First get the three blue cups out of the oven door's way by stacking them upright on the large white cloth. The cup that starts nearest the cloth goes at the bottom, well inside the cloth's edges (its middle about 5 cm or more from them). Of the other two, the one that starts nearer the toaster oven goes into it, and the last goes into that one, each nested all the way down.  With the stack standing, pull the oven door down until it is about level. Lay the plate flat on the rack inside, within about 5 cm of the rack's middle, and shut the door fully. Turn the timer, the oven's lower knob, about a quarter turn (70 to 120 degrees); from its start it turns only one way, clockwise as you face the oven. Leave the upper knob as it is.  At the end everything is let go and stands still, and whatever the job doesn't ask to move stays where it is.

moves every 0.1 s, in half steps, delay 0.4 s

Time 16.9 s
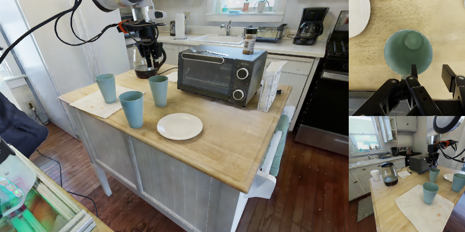C532 R473557444509599492426513566041e408444357

R497496495
R497496495
R497496495
R497496495
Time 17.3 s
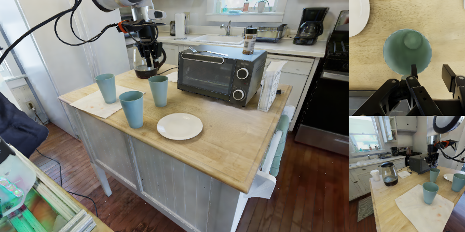C532 R473556444509599492426513566041e408444357

R497498495
R497498495
R497500495
R496502494
R497502495
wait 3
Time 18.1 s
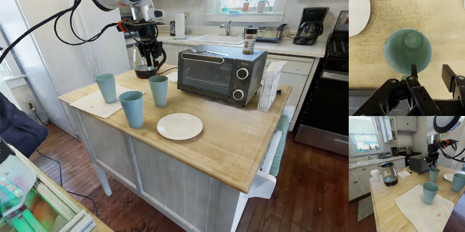C532 R473556444510599492426513566041e407444357

hold
hold
R494522498
R489540496
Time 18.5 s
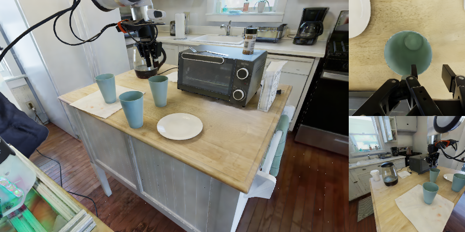C532 R472556444509599491426513566041e407444356

R485550495
R487548496
R492544499
R498538506
R502536507
R505534510
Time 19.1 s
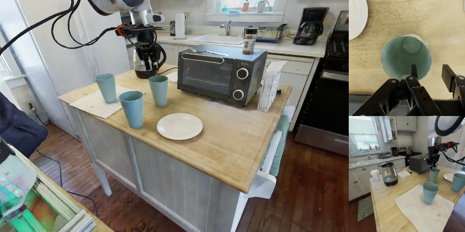C532 R470561442509599492425512565041e407444356

R505532510
R505532510
R506532508
R508528509
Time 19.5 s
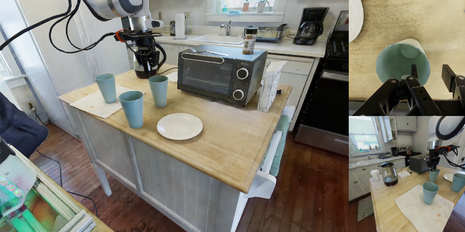C532 R469565441508599492425511565041e408444357

R508522509
R510516509
R508512509499502497460
R508512509499502497460
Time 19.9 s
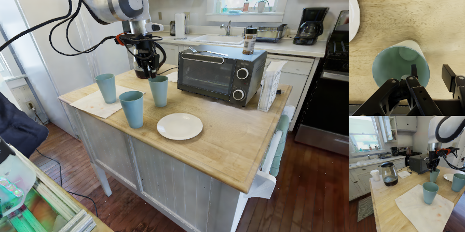C532 R469568441508599493425511565041e408445358

R508510509499502497462
R508508509499500497472
R508504507499500497482
R506500506498500499491
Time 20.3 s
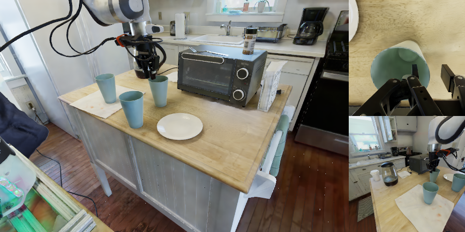C532 R469569442508599493426511566028e409445358

R505500504
R502500501
hold
R497500495
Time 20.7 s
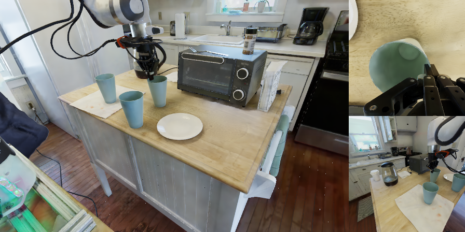C532 R470570442510599492426512566002e409446359

R497500495
R497500495
R497500495
R497500495
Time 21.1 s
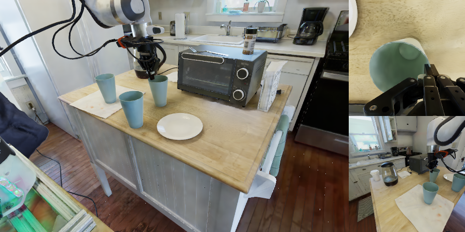C532 R470570443510599492426512566002e410446360

R497500497
hold
hold
hold
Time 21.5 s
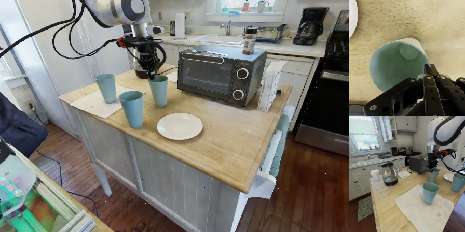C532 R470570443509599491426513566002e410447360

R494462500
R487424500
R472386508
R455356510
R437346513
R425346511
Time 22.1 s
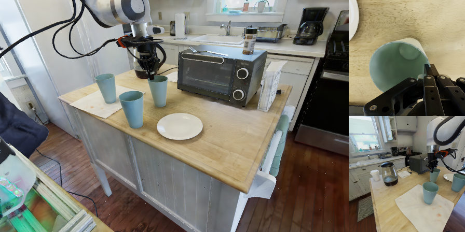C532 R470568442509599490426513566002e408446359

R408364512506500502498
R394384514506502502498
R389416516
R391442517
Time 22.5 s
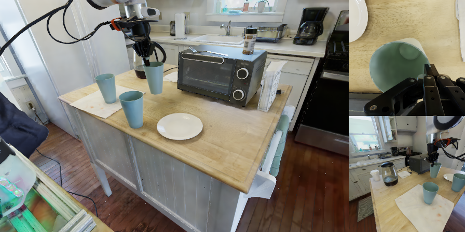C532 R464549445510599489425515565002e403441354

R398460515
R401474512
R400482509
R399486507
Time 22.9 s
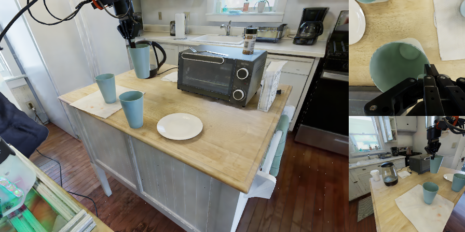C532 R449534448510599490425514565002e396438349

R397490506
R395492506
R399496505
R427494499
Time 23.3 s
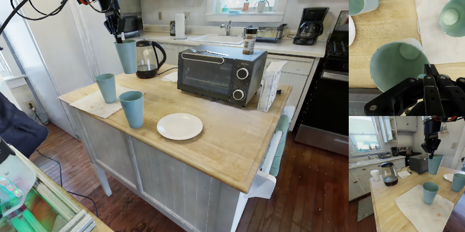C532 R435532451510599490425514565002e392437348

R435496498
R444496496
R444496496
R449496496
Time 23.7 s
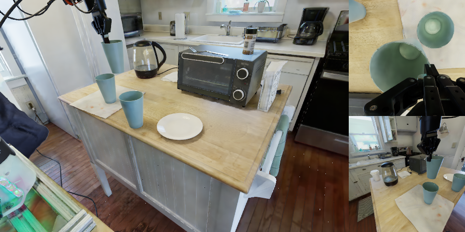C532 R421532454510599490425514565002e390436347

R453496495
R459496495
R466496495
R468494494
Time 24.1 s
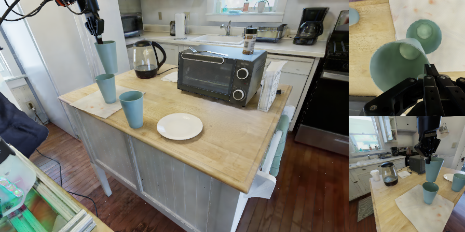C532 R415532455510599490425514565002e388436348

R470494494
R468496494
R470496494
R475496494
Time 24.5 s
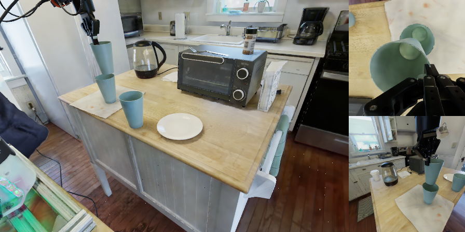C532 R411533456510599490426514565002e388436348

R481494494
R485494493
R488494492
R488494492
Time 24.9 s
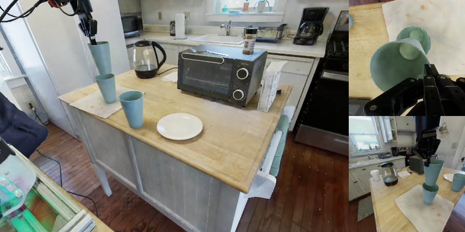C532 R408533456510599490426514565002e387436348

R488494492
R490494492
R494494494
R499496497
hold
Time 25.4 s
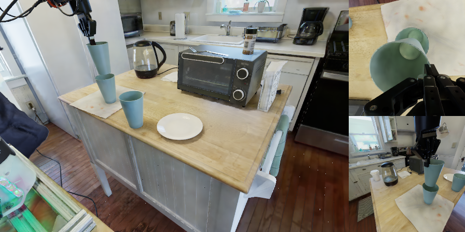C532 R407533456510599490426514566002e387436347

R505502504
R504504506
R503504505
R501502504
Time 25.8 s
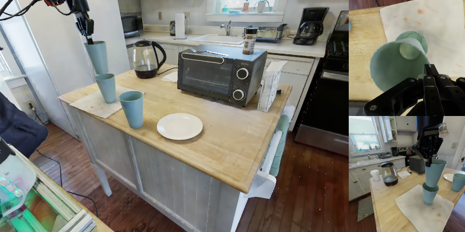C532 R406532455509599491426513566002e386435346

R499500504
hold
hold
hold
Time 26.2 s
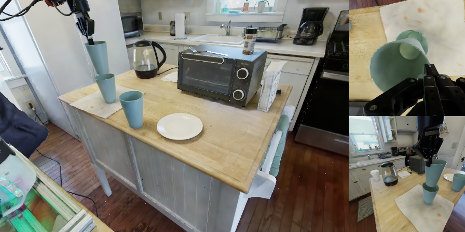C532 R407532455509599492426513566002e386435346

hold
R501530504
R502560507
R503568505
R503584503
R505592504
R508590502
R510586501
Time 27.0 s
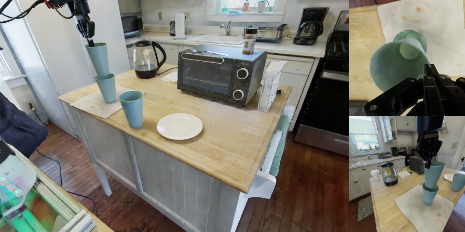C532 R406537456509599492426511566002e387436347

R510576501
R510564501
R510554503
R510542503
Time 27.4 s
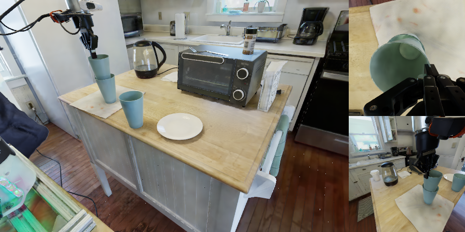C532 R406550456507599492426510566002e389437351

R510536503
R510530501
R510528501
R510528501
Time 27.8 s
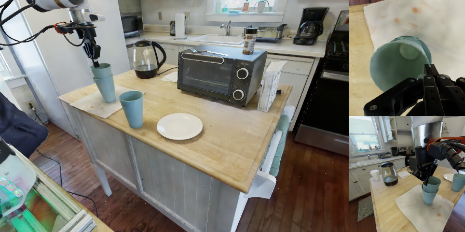C532 R406558456507599492426511566002e390439354

R510528501
R510528501
R510522501
R511516499
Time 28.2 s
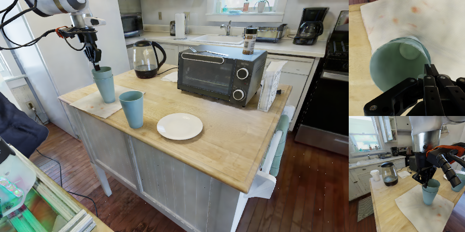C532 R406561456507599492426510566002e391440356

R513512500499500496538
R513510500499500496538
R511508499499500496535
R511508499497500495526
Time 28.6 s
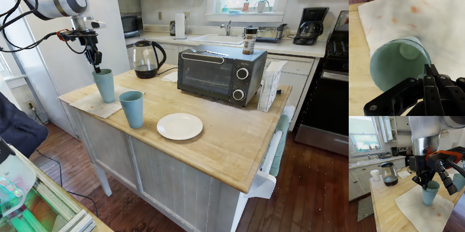C532 R405564456507599492426510566002e392440357

R508508501499500496517
R504508501499500497508
R499504502
hold
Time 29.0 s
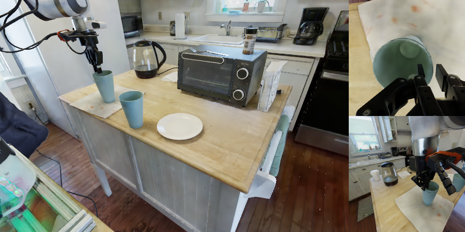C532 R406564456508599492426511566032e392440357

R497498503
R499498504
R499496502
R501496503
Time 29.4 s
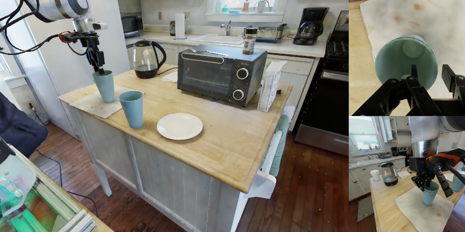C532 R407565455509599491426512566040e392441358

R501496503
hold
hold
hold
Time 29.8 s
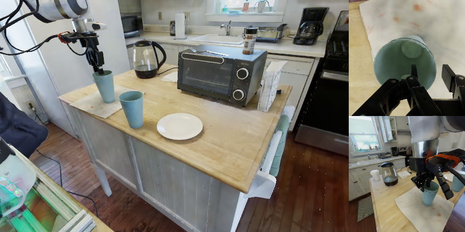C532 R407565456509599492426512566040e392441358

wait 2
R498464499
R496428501500502500500
R514406477498508499500
R528396452497514501500
R543424428499516502500
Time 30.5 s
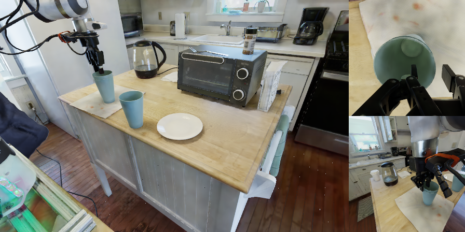C532 R407564456509599492426512566040e391440357

R554456412499514504500
R555486404499510504500
R555504398496508505500
R552508399499506504500
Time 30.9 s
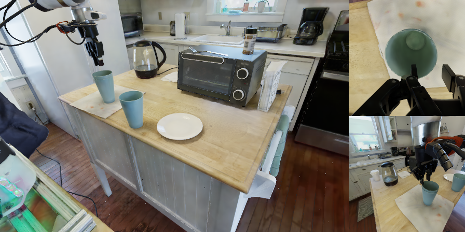C532 R411552455510599492430513570040e390438352

R550508407501506504500
R548506411503506503500
R550504411505506504500
R550504413505506504500
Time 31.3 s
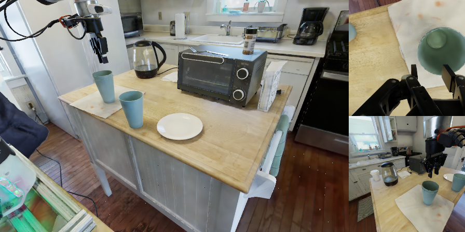C532 R421551444510599489435515574040e389435345

R550504413505506504500
R550506413505506504500
R546506416505506504500
R549506415505506504500
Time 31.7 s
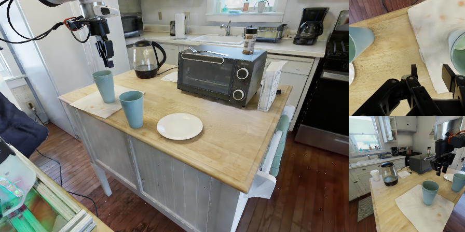C532 R431552432509599488439515577040e388434339

R548506419505506504500
R541504425506504502500
R530504440506502502500
R523502449
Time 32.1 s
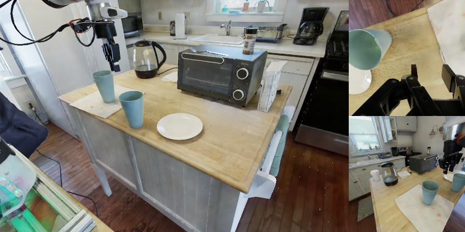C532 R440553421508599487443515580040e387433334

R519502456504500501500
R518502459
R514502465504500499500
R512500468
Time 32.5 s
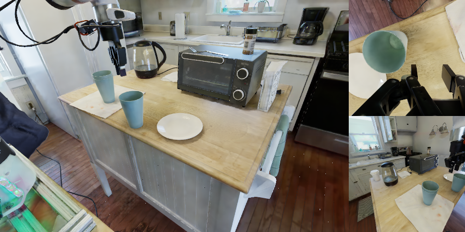C532 R447554413507599488446514583040e387432331

R510500470
R512500470504498499500
R512500470
R512500470
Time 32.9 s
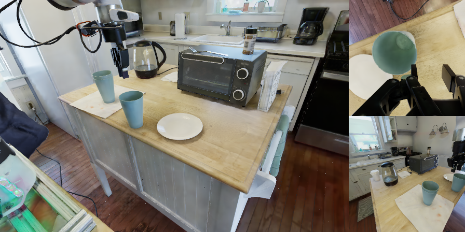C532 R449555409506599488447514584040e387432330

R508498475
R502498480
R501498484
R499498485
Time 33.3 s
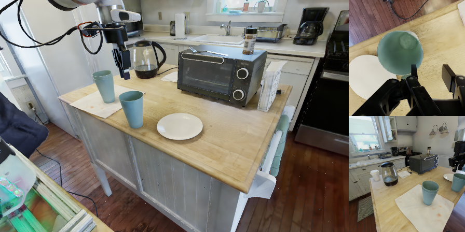C532 R451555407506599488448513584040e387432329

R499498485
R499498485
R498498487
R499498491
R497498497
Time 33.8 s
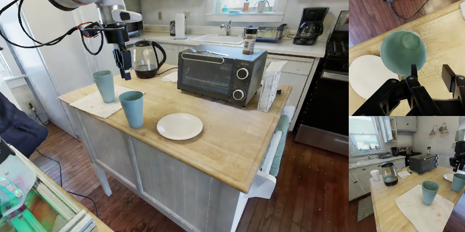C532 R452555406506599489448513584040e386432328

hold
R497500503
R499502504
R501502504
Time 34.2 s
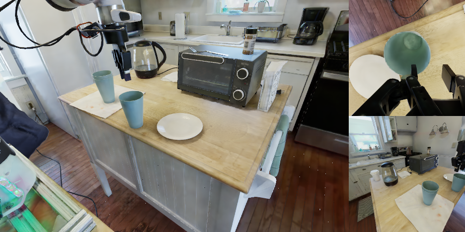C532 R452555404507599490447512584040e385432327

hold
hold
hold
hold
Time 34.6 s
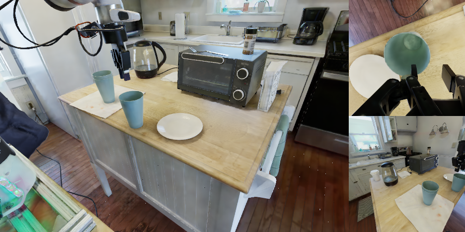C532 R452555404507599490446512584040e385432327

hold
hold
hold
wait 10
R495524496
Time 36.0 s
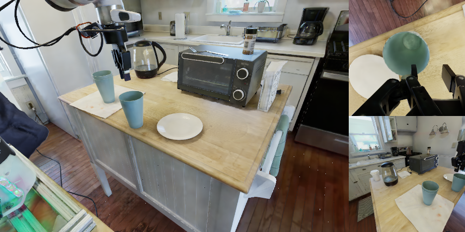C532 R452555405507599490446512584040e385432327

R493542496
R491556495498502499500
R489558494
R492552493
R496542492
R499532491
R501526490
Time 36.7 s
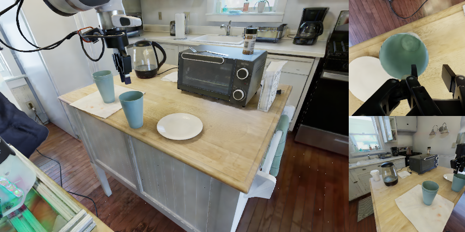C532 R451560405506599490447512584040e387432330

R501524490
R502522488
R502524488
R502520488
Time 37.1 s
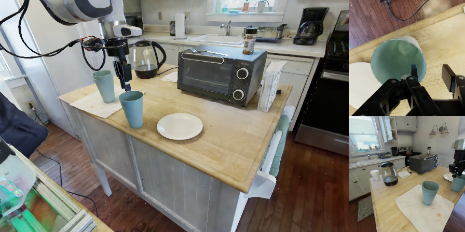C532 R450566405505599490447511584040e390433333

R502514488
R501510490
R501506490499500496460
R501504490499500496460
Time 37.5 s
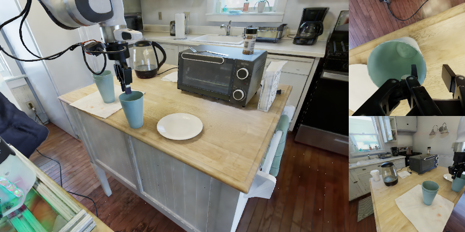C532 R450569405505599490447511584040e391433334

R501502490499500496462
R501502490499498496472
R501502490499498497482
R499500491501500498491
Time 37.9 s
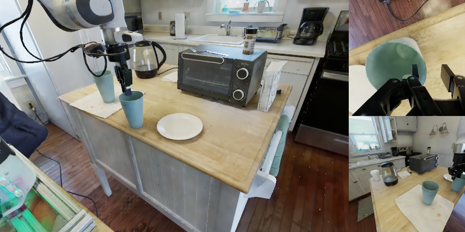C532 R450570405505599490447511584028e392433335

R498498493
R498498493
R498500493
R497500495
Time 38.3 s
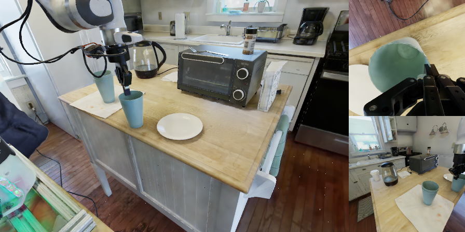C532 R450570405506599489447512584003e392433335

R497500495
hold
hold
hold
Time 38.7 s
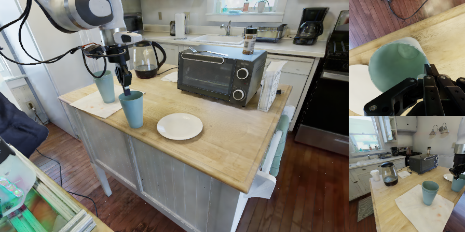C532 R450570404507599490447512584003e391433335

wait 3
R495462503
R491426508
R482386523
R472356539
R464342553
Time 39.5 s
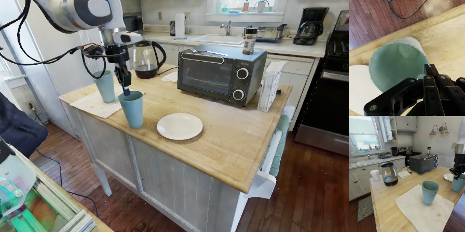C532 R450570404507599490447512584003e390433333

R457340560
R447354571
R440366581
R433398588
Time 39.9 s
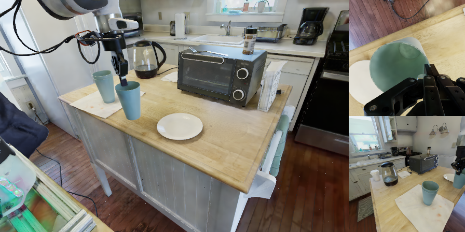C532 R448555406508599489448514584003e385432328

R433422590
R436442586500500506498
R437458589498500508498
R435468595498500508498
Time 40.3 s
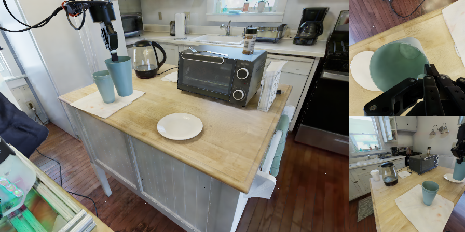C532 R441535415509599490448514584003e379432323

R436476599498500508498
R433484602497500510498
R433488602499500510498
R433492602499500510498
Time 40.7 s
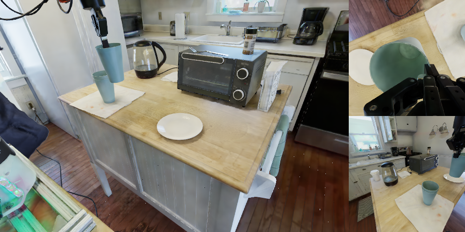C532 R432528424510599490448514584002e379432325

R431496602497500510498
R432498598497500510498
R438500591498500508498
R452498577498500508498
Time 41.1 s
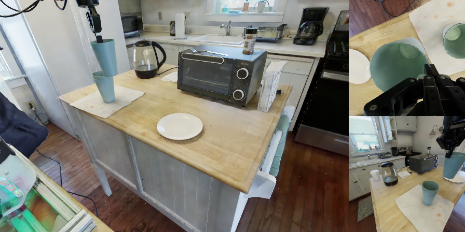C532 R423527436510599490447514584002e381432331

R459498567496500505498
R466496558496500505498
R471496551
R474496546
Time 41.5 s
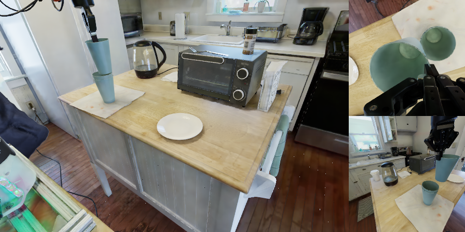C532 R414528447509599491447512584002e384433338

R480496542
R481494538
R482494536
R482494536
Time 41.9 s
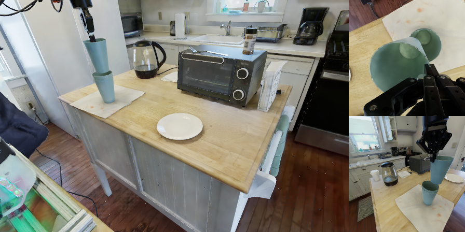C532 R410529452508599491448512584002e386435343

R481494534
R484494530
R487494525
R491494520
